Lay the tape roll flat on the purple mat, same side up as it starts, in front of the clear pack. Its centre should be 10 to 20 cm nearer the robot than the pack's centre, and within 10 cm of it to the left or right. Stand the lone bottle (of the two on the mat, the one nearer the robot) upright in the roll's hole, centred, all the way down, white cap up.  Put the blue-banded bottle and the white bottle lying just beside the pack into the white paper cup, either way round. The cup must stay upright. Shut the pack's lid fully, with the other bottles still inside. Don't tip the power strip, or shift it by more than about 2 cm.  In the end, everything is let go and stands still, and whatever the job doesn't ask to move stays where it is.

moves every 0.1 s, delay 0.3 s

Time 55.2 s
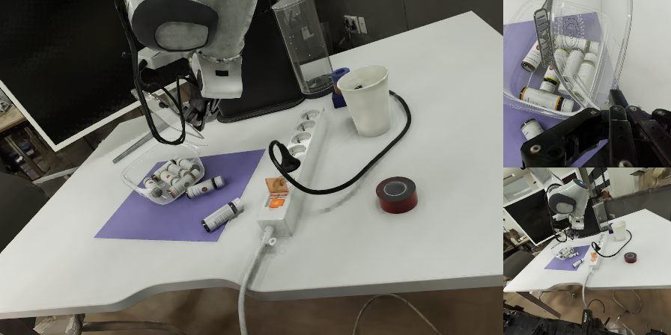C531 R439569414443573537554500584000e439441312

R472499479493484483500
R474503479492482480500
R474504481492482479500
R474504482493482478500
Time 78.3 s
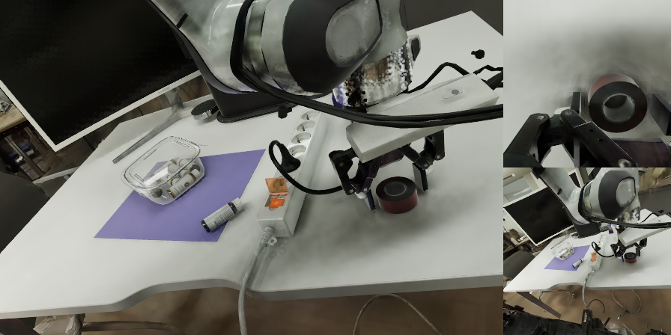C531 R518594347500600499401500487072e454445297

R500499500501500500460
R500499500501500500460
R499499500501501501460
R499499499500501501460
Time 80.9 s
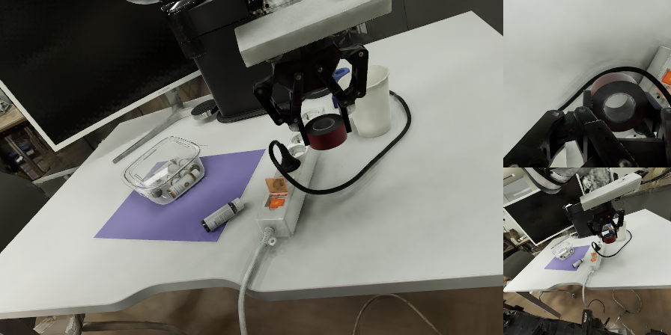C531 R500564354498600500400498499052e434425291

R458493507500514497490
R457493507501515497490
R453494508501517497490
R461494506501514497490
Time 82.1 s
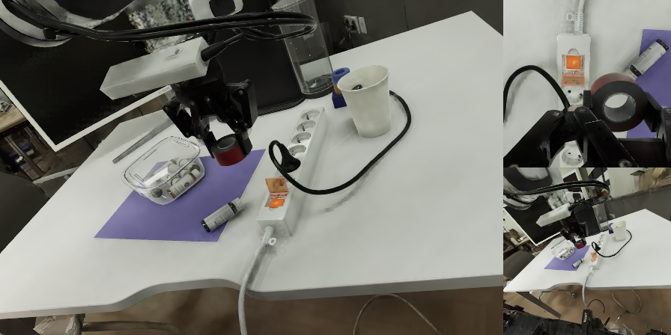C531 R464563364497600498407498535052e418418293

R461494507502514497490
R460494507501516497490
R455494508501518497490
R463494506501514497490
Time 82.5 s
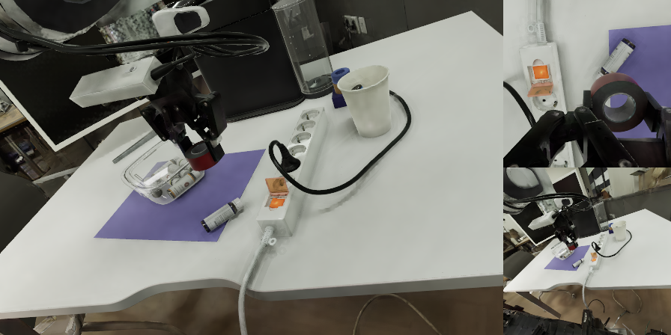C531 R452563367497600499412498547052e414417293

R462495506502514497490
R461495507502515497490
R456495508502517497490
R464495506502514497490
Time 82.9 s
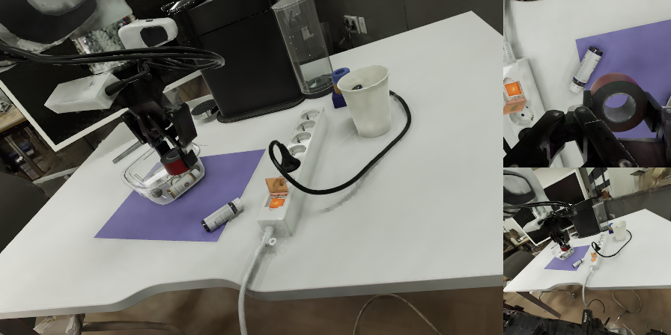C531 R441563370497600498418499557052e410417294

R462495506502514497490
R461495506502515497490
R457495508502517497490
R465495506502514497490
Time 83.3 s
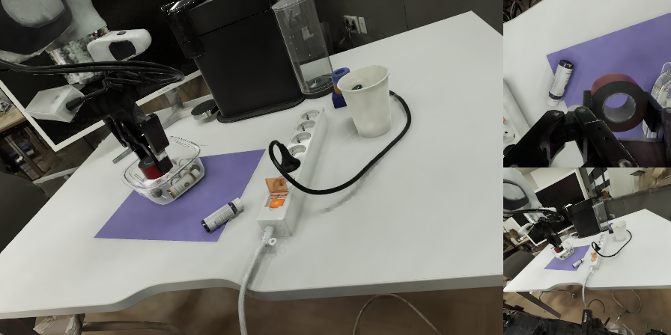C531 R430564373498600498425499566052e407416294

R464497506502514497490
R463499507501514497490
R459501508501515497490
R466501507501512497490
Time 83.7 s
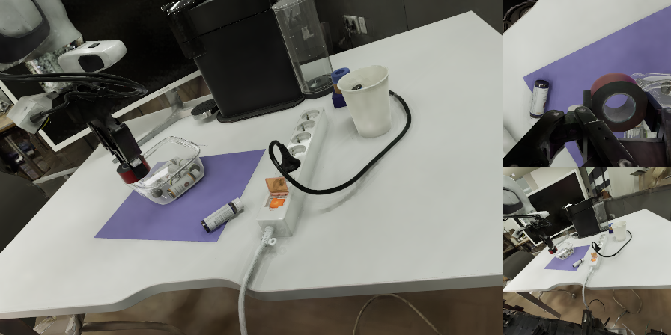C531 R418564376498600499434500575052e404416295

R467509508501511498490
R468516510502511498490
R465524512502511498490
R472522511501509498490
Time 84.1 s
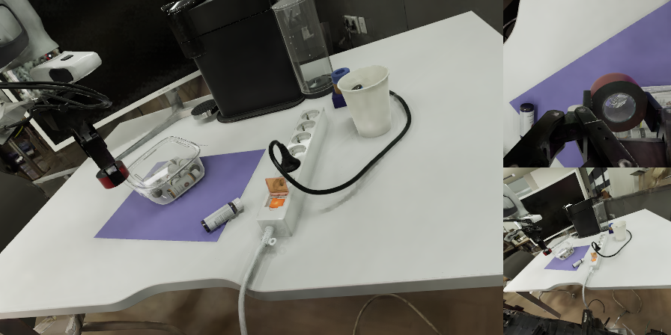C531 R406564378498600499444500583052e401417297

R478530510501506499490
R485537511501505499490
R490542510501504499490
R492545509501503499490
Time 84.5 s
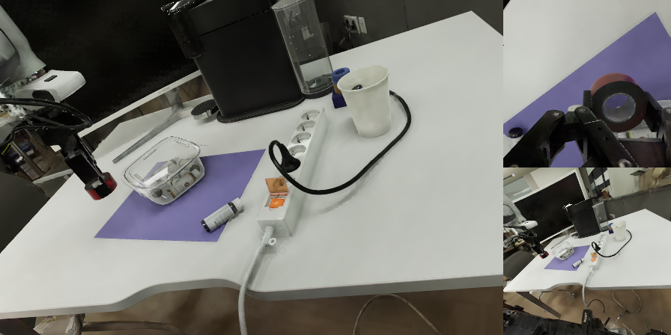C531 R397569379499600499449500586052e401419301

R493542508
R495536507
R497526507
R498521507502502498490
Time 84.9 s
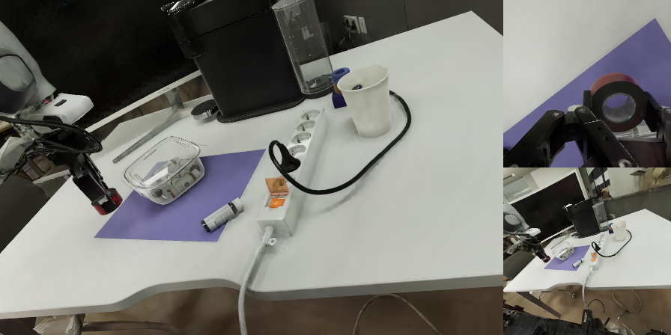C531 R394580380499600499451500587052e403424311

R499517506502502498490
R499515505502502498490
R498514504
R499513504
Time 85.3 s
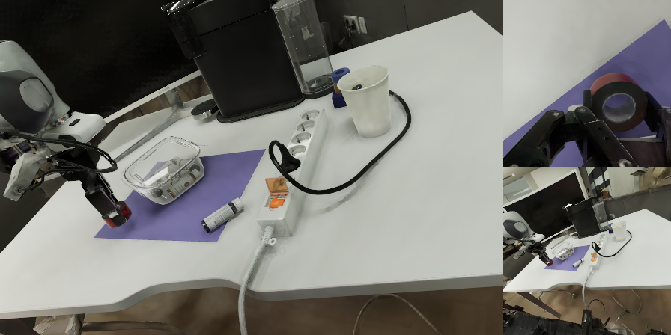C531 R393587381498600498451501587052e404429317

R499512504
R499512504
R499510504
R498507504
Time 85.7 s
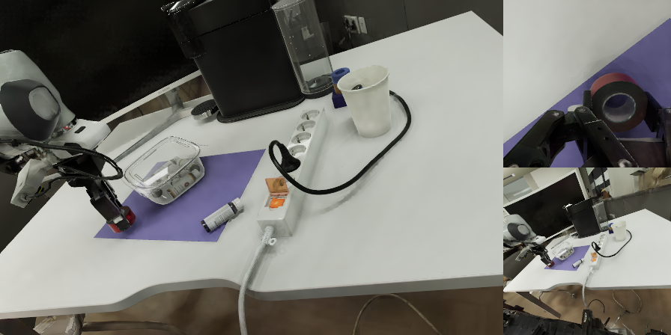C531 R393591381499600498452501587052e403431319

R498505504
R499503504
R499502504
R499501503
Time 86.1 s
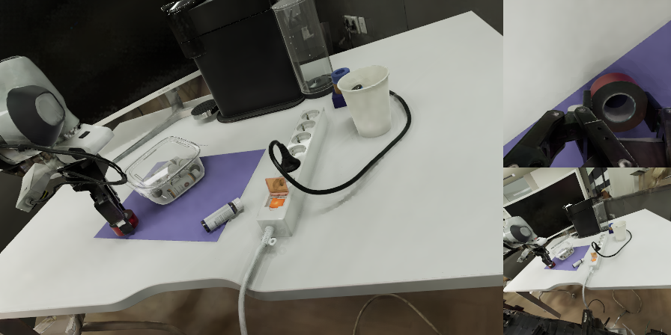C531 R393593381499600498452501588052e403432321

R499501502
R499501501
hold
hold
